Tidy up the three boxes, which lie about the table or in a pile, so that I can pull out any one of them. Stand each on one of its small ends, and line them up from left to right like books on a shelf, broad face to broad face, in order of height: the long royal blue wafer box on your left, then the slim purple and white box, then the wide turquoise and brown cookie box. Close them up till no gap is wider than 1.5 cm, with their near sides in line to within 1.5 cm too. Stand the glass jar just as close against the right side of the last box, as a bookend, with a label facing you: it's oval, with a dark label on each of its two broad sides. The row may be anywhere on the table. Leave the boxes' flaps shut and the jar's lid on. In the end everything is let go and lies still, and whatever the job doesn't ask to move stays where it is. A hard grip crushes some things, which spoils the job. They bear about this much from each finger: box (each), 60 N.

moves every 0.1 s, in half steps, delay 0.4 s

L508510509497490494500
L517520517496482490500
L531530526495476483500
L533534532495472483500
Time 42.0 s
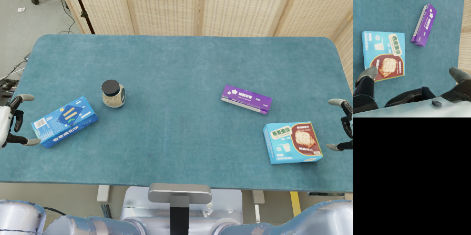C563 R608649320467578553497443582104e623589242 L405648326559565548490447584103e385584252

L542538535495472480500
L542540537495470477500
L542540537495470477500
L542538537493470479500
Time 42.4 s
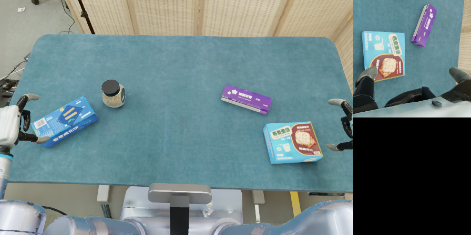C563 R608649320467578553497443582104e623589242 L408653330555564554475451584103e385591253

L542538537493468479500
L543538539496468479500
L542540540496468479500
L538540539495468480500
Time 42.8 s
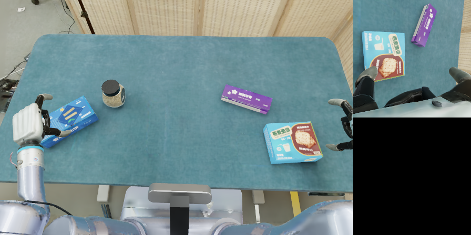C563 R608649320467578553497443582104e623589242 L415662337550560562451460578103e390608257

L538540539493468482500
L538542536493468482500
L539542537493468482500
L536542537493468482500
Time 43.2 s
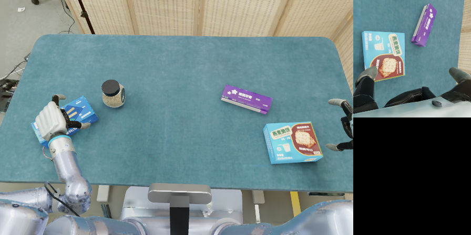C563 R608649320467578553497443582104e623589242 L423671345543557571429472565103e402627265

L536542537493468482500
L535542536493470484500
L524524522496482490500e547490549
L518520519497486491500e533480549
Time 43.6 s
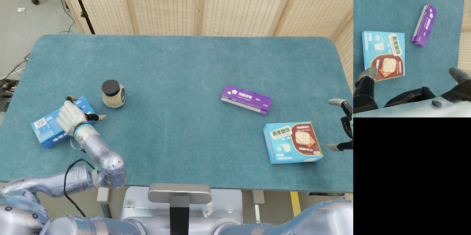C563 R608649320467578553497443582104e623589242 L431680353533555577413485548103e419638274

L511520523494484494500
L518522521496486493500
L517516514499490493500
L511514511497492494500e521478533
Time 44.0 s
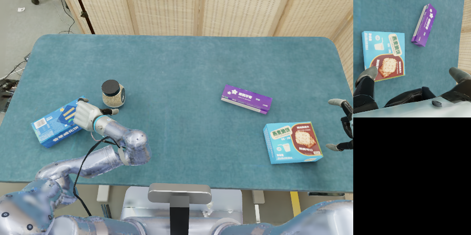C563 R608649320467578553497443582104e623589242 L437687359524555580405496532103e434640283

L508512511497492494500e518474536
L504506513497494500500
L505508511499494499500
L507510510499494496500
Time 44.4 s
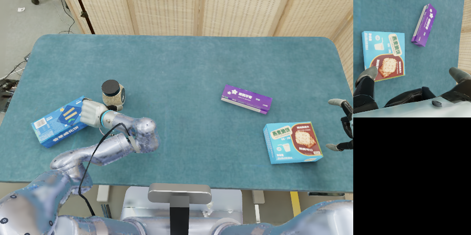C563 R608649320467578553497443582104e623589242 L439691362520556581403502523103e442638289

L508510509499494496500e518480524
L507508507499494496500e515478524
L501500507
hold
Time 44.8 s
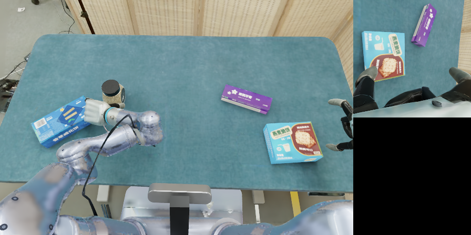C563 R608649320467578553497443582104e623589242 L440693365517557581402504518103e445634294

hold
hold
hold
hold
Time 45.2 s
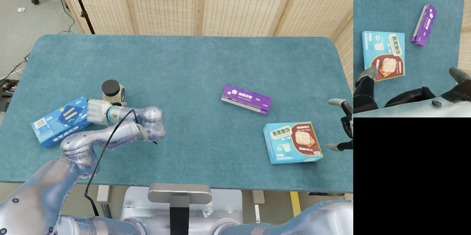C563 R608649320467578553497443582104e623589242 L441694366516557581401507515103e448631297

L500512520
L499526540500500503500
L502524534
L507516521
L503510511500500500460
L503508506500500500460
L501506499500500500460
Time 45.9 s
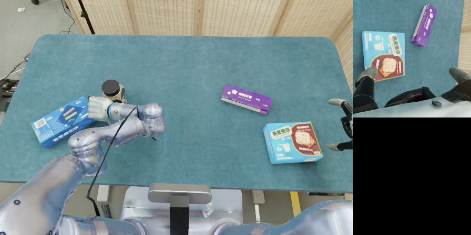C563 R608649320467578553497443582104e623589242 L441697371515557581401505515103e453630298

L503504497499500499460e494492508
L503504497499500499460e494492508
L503504497499502499460
L503504497
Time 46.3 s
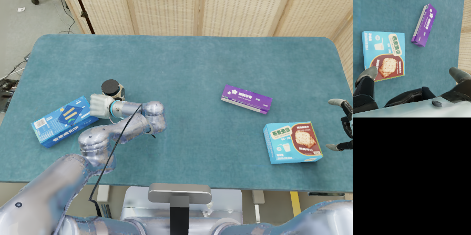C563 R608649320467578553497443582104e623589242 L441698374515557581401505514071e458628299

L503504497
L503488497
L503474497
L514458500501512501490
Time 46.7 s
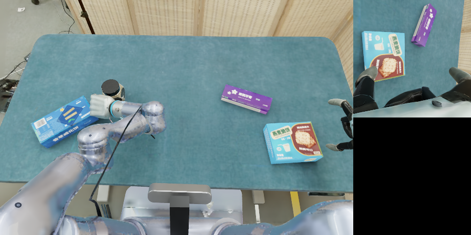C563 R608649320467578553497443582104e623589242 L441698374515556581401505515071e457628299

L524448502503522503490
L516466502503514503490e464486512
L497484503e489486511
L493490504
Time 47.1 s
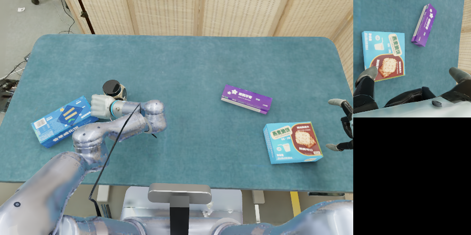C563 R608649320467578553497443582104e623589242 L443696373518558580402507517071e454627300

L493490504
L493490504
L493492504
L496494501
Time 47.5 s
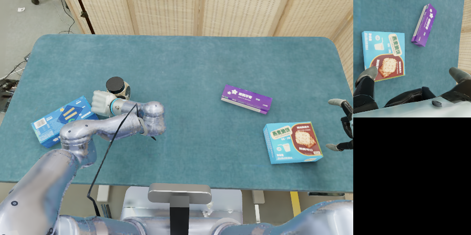C563 R608649320467578553497443582104e623589242 L447692372524558578403507524071e448626302

L497496500
hold
hold
hold
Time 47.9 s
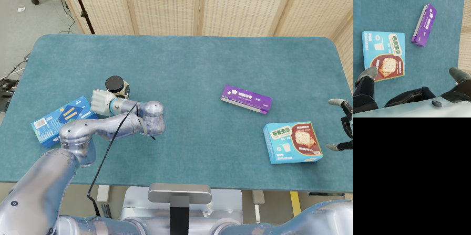C563 R608649320467578553497443582104e623589242 L446691373523557579403506524071e448626302

hold
L525488498500514500490
L551478495500526500490
L564478494500532500490
L562484492500530500490
L562490492500530500490
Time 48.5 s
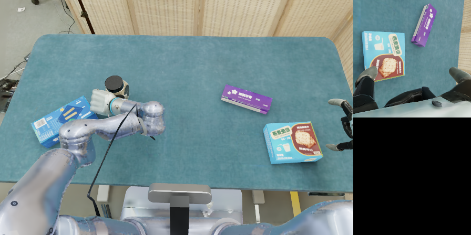C563 R608649320467578553497443582104e623589242 L447690373524557578404506526071e447625302

L565492492500530500490e497484511
L565494492500530500490e503482514
L568496493499530501490
L569500491497530500490
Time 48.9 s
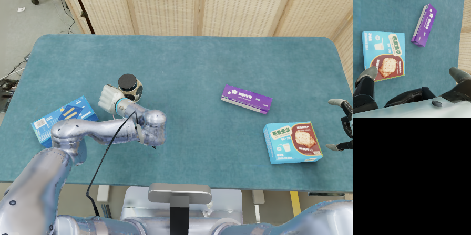C563 R608649320467578553497443582104e623589242 L459686371541557571411505546071e444624302

L571498493500530500490
L569498494500530500490
L569500494500530500490
L569502494500530500490
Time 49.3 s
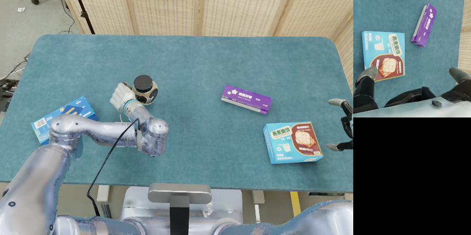C563 R608649320467578553497443582104e623589242 L472685370554558561423505564071e443622304

L569502491500530500490
L569502491499530499490
L569502494499530499490e511480511
L569502494500530500490e514480512
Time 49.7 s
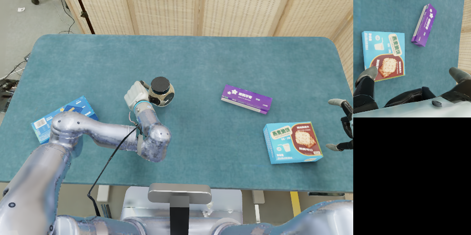C563 R608649320467578553497443582104e623589242 L486685369566558548438505579071e444621305

L568504493500530500490
L567506494500530500490
L567504494500530500490
L567506494500528500490
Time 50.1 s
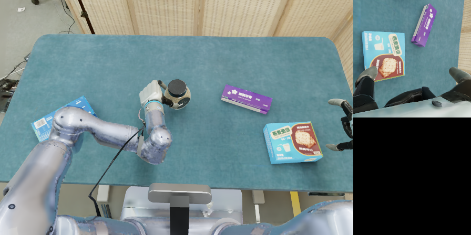C563 R608649320467578553497443582104e623589242 L500686367575557533457506590071e446618307

L564508494500528500490
L540506495500518500490
L535506493500516500490
L538508496500518500490
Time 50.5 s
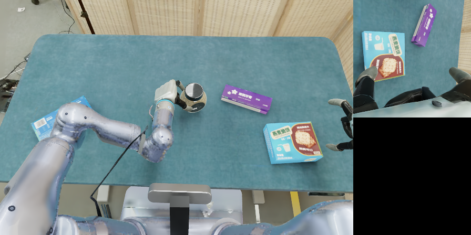C563 R608649320467578553497443582104e623589242 L514687365580557516477506597071e448616308

L541510494499520501490
L527508496499514501490
L521506496500510500490
L520506497500510500490
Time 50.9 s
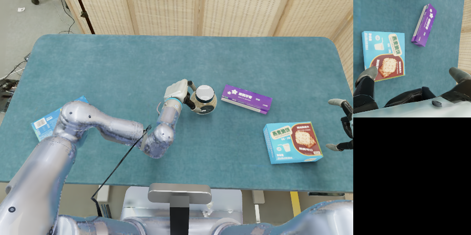C563 R608649320467578553497443582104e623589242 L523688365582557504491505599071e450615308

L521508496499510499490e511492503
L517506497499508499490e511492503
L514506497501508501490
L514504500500508500490
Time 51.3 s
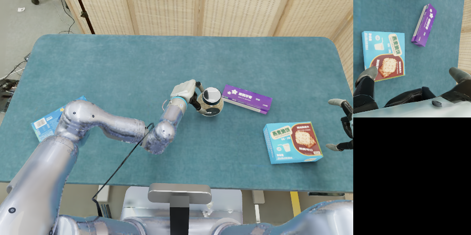C563 R608649320467578553497443582104e623589242 L528690364581558496501505600071e452615309

L517506497499508499490
L511504497
L504502499
hold
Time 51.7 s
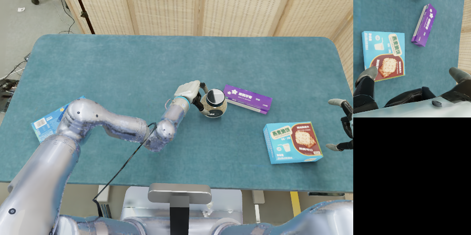C563 R608649320467578553497443582104e623589242 L531691364581558492506505600071e453614309

hold
hold
hold
hold
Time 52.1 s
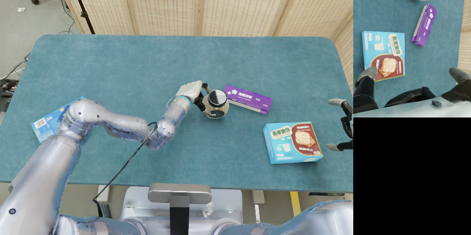C563 R608649320467578553497443582104e623589242 L533691364581557489510506599071e454614309

L499514499
L497524497
L494526494499502501490
L494520494
L496516499
L497516497
L497516497
L496516499
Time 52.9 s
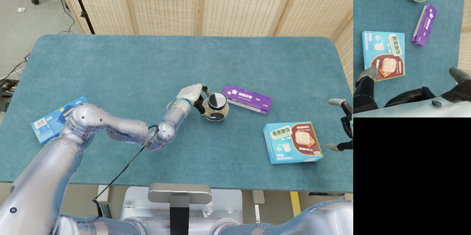C563 R608649320467578553497443582104e623589242 L533695363581557488510506599071e454617307

L496516499
L496514496499500501531e508498500
L496512493499500501531e507494502
L496512493499502504521
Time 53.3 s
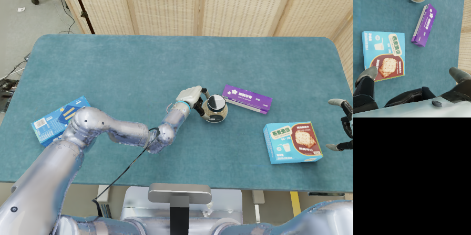C563 R608649320467578553497443582104e623589242 L533698363581557488511506599071e455618306

L497504497500502503506
L497504497
L496504499
L499504499
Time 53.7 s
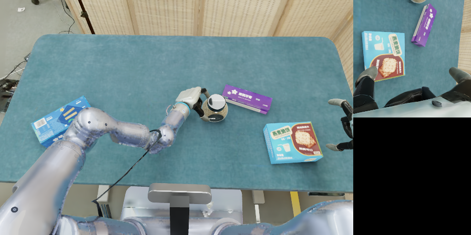C563 R608649320467578553497443582104e623589242 L533699363582557488510506599086e456618306

hold
hold
hold
hold
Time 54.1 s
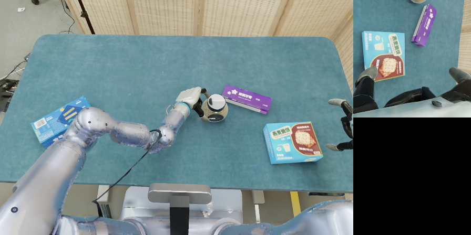C563 R608649320467578553497443582104e623589242 L532699362581557488511506599087e456618306

R490510513494502497485 L489494500
R480518525487506493485 L480486500
R470524538486506491495 L465474504
R467530543486506491500 L456468504
R464532546485506493500 L446470508500494500500
R461532546486506494500 L443474510500490500500
R461532546487506496500 L440480510500488500500
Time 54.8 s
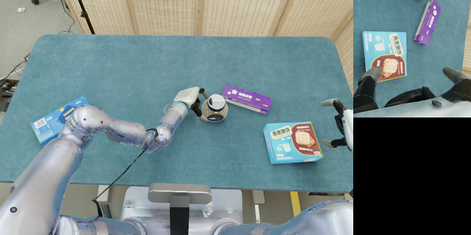C563 R606652323473582550497448585092e624588244 L530698362581558487511506599087e453616308

R460534547487506496500 L438484513500486500500
R460532547487504496500 L436488515500484500500
R458532546489504497500 L438488516500484500500
R460532547490506496500 L436490517499486499500
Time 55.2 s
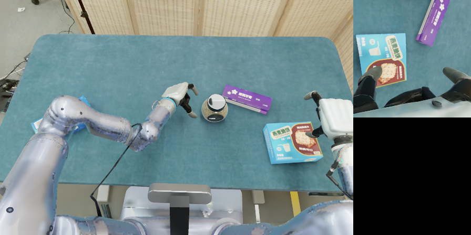C563 R600658331481588543497456590091e623590250 L521693363581558490508506599087e445612310

R458534546489506497500 L435490519500486497500
R461532546489504497500 L435492519500484500500
R463530545489504494500 L436492517500486500500
R461530546489504494500 L435492519500486500500
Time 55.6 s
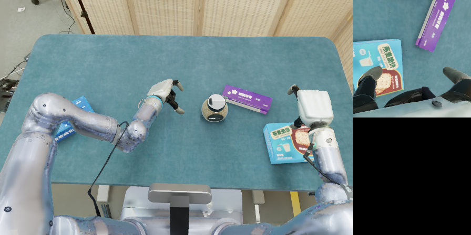C563 R592665342488593534499465594091e621597261 L506690366582558499496506600087e436609310

R460530545487506496500 L432492519500486500500
R460530545489506494500 L436492517500486500500
R458528546490504496500 L436492517500486500500
R460530547489506494500 L436490517500486500500
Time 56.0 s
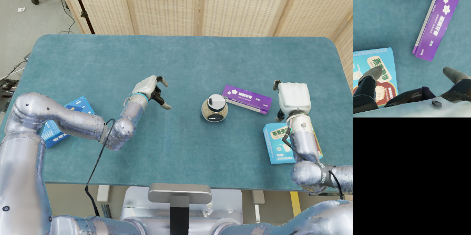C563 R586671350494596528501472596091e616603271 L495688370582557506488507599087e430607309

R458530546489506494500 L433490517500486500500
R455530546487504496500 L436490517501488499500
R458532546486504494500 L436490517501488499500
R455532546487506493500 L436488517500486500500
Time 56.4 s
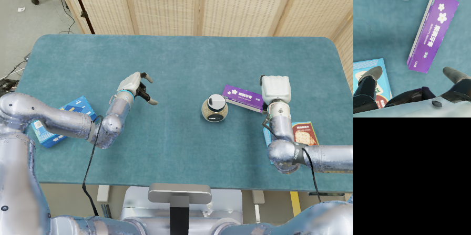C563 R578678359500598520504480598091e608607283 L482687374581558514478506597087e424605307

R454534545487506493500 L435486519500486500500
R456534543486506494500 L436486517501486499500
R458534540485506493500 L435488519501486499500
R463534533485506493500 L435486519500484500500
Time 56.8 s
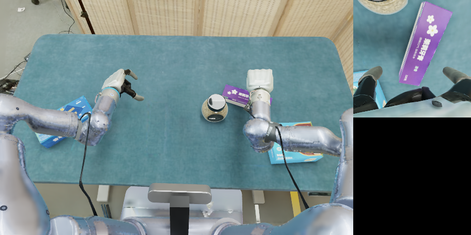C563 R571685371507599509508490599091e593611294 L466685377578558523468506595087e418602305

R467532526487504496500 L437486519500484500500
R477520514493502498500 L462490512501490499500
R487508504 L467492509501492499500
R497502500 L469492511499492499500
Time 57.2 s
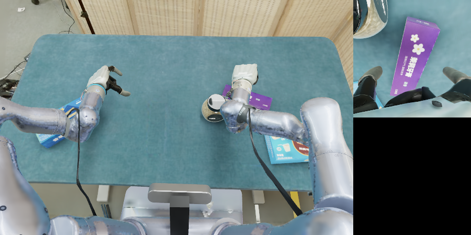C563 R564692380515599498513500599091e578614301 L453683381576558530459506591087e413599303

R499502499 L464490512500490500500
L473490510501492499500
L486494505
L486496505500496500500
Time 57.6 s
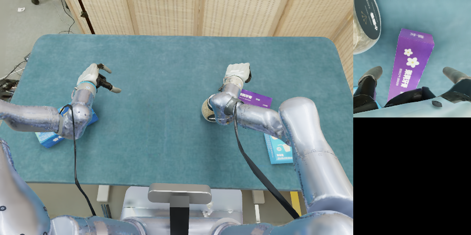C563 R561695382516598494514504599091e569615302 L445681383574558536453506588087e411597302

L486496505500494500500
L484494507
L487492507501496499500
L484492507501494499500
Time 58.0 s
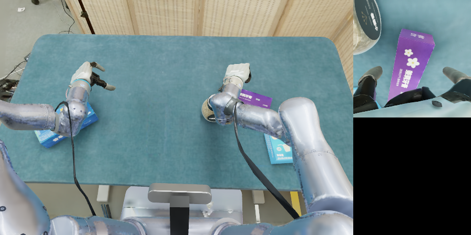C563 R561695382516598494514504599091e569615302 L440680384572558539449506586087e410596301

L484494507501494499500
L490496504
L494496503
L499496501
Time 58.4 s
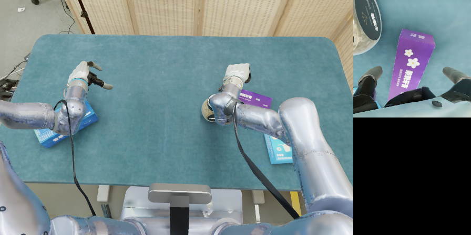C563 R561696382516598494514504599091e569615302 L437680385571558541446506584087e410596301

L500496503
hold
hold
hold
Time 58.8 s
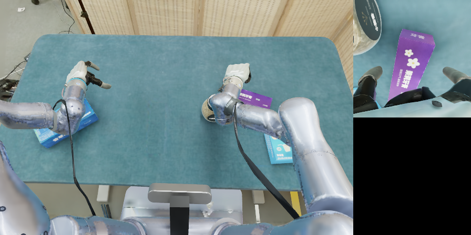C563 R561696382516598494514504599091e569615302 L436680385570558542445506583087e410595301

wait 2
R503522497
R507546496
R504546493
R503532494
R503516497499500499460
R501510499497500500460
R500504500499498501460
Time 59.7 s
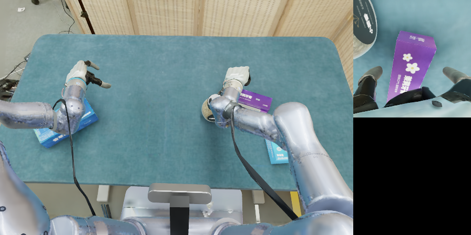C563 R561701382516599494514504599091e567618301 L436679385570557543445506583088e410595301

R499502499500498500460
R499502499500500500460
R499502499500500500460
hold
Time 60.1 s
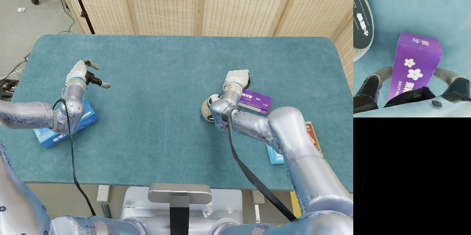C563 R562704382516598493514504599057e565621300 L436679385570557543445506583088e410595301

hold
R499488499
R499472499
R494452517510498507490
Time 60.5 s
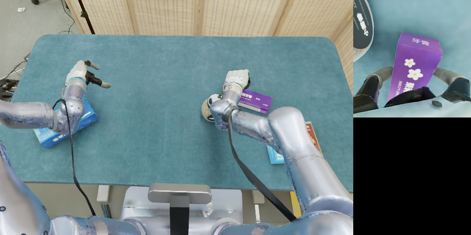C563 R562704382516598494514504599057e566620300 L436679385570557543445506583088e410595301

R487442532518494513490e531468512
R478440535520486517490e544466508
R477442534521482519490
R474442525514478523490
R470442515507474524490
